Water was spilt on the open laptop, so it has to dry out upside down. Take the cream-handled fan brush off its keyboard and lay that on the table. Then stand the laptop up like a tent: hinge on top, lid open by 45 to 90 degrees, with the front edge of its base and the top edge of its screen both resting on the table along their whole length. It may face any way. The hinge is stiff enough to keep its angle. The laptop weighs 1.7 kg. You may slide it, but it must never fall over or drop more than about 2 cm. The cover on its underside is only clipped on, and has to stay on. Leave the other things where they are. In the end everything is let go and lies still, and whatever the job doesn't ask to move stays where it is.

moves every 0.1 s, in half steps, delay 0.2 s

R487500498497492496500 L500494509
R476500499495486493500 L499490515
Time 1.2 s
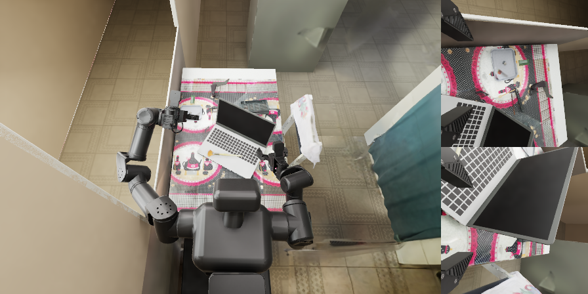C563 R566795405487560579599499517108e588787286 L452764433510583556599500483108e407741341

R460498501490476489490 L502482528
R447498499485470486490 L500478536e502452519
R446492501485468484485 L502474537e500444518
R453496502485466481489e601424604 L491472538
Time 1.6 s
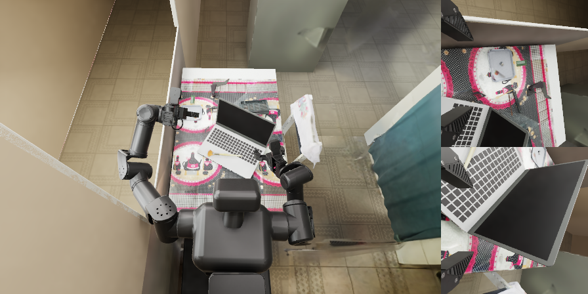C563 R560796404481565574596495529105e592784293 L452761437510583555598499482108e409738344

R453496502484464479487e586416608 L498472537
R457496506485466480491 L502468532
R452496503486466482488 L499464529e507444512
R448494502486468482491e523418591 L500462527e505438509
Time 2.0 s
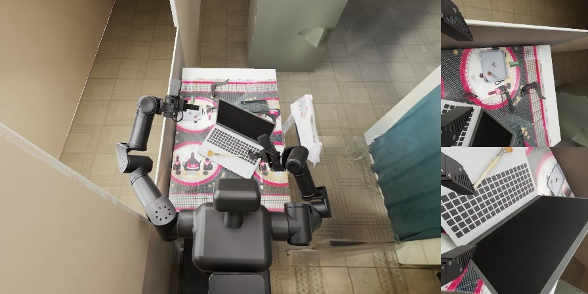C563 R548796403473575560585489552089e608771312 L452756444510583555598500483108e411729348

R450496502487468480488 L490460526
R454498504487468480491 L495460524
R450500502486468482488e489416577 L502458523
R452504503488468483491 L500458522e517438506
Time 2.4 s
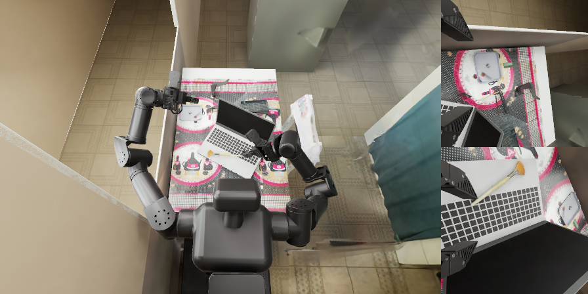C563 R537796402470584544569487572076e610756330 L452749450510583555598500483108e414718350

R454508504489468481488 L500466518e509444500
R448510497486466482491e459422562 L490472515
R449512500486466482487 L494488508
R454512504489468481491 L502496501
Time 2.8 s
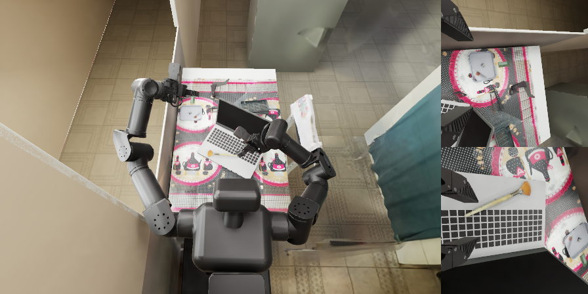C563 R526798401471592527548489587063e604742344 L452742454510583555598499482108e417709352

R455512501491470482487 L500500500
R463510502492476485491e449422536 Le490482493
R472508502493480488494e456430527 Le489480490
R492502507497490492500 L488500501
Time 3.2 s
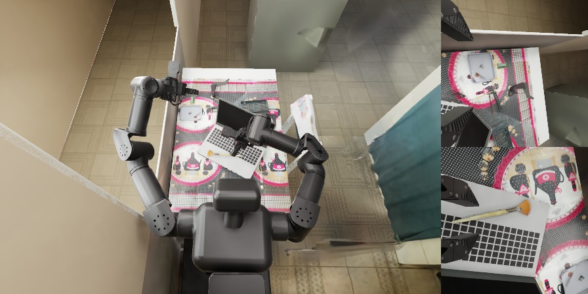C563 R516801400476596512526494596049e595728353 L453741454511583555598499483108e418707352

R491504505496492494493
R487506500495490493493 L503504499
R482504500496490494495
R488504501497492496500 Le491482491
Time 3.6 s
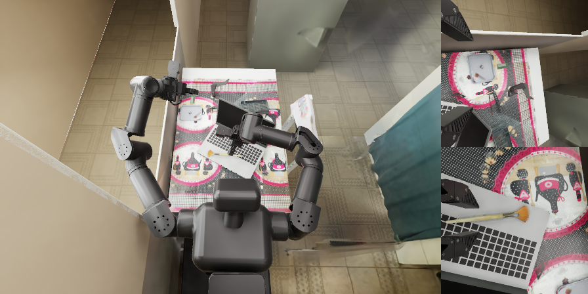C563 R512802401481598506517497598043e588719357 L452740454510583556599500483108e417705351

R491504500497494496500e480472506 Le491480491
R491504500498494495500e478470505 L493498501
R493502505500492496500
R490504502497492496500
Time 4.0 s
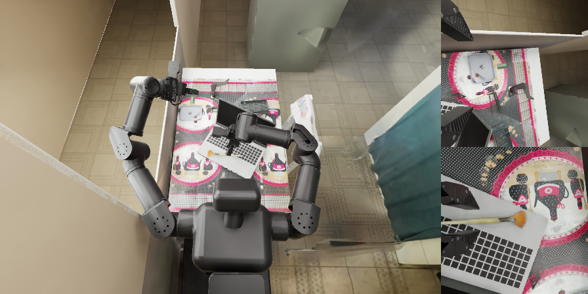C563 R509803400483599503512499599040e584716358 L452740454510583556599500483108e416703350

R497504501
hold
hold
hold
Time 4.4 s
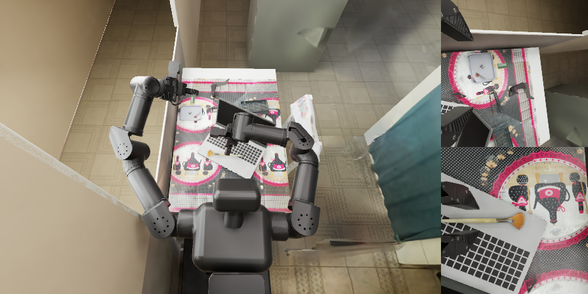C563 R508803400485599501508500600040e580713359 L452741454510583555599500483108e416703350

hold
hold
R496520500
R493538501
